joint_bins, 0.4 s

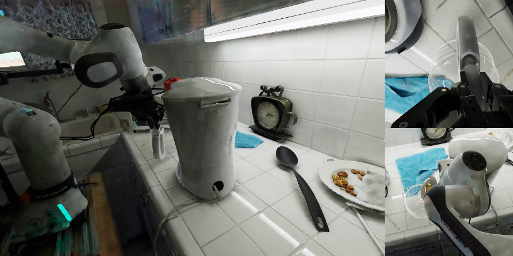R joints 21 -52 -43 -162 -19 131 -47, 358 -60 163, 26 28 -93, -72 69 1, 22. Camera 159 -707 403, 45 81 -37, 85 -52 -10

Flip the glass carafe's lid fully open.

118 93 69 110 134 148 81 1
